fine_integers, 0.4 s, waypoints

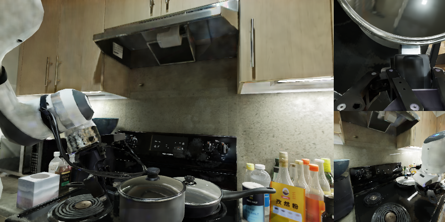R 366 30 124, 15 -43 -89, -91 -41 4, 39. Camera -24 -300 351, 92 38 7, 38 -93 2
36587,2964,12364,23615,-15117,5355,3922

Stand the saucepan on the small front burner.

37148,-2885,10981,23386,-15694,5757,22
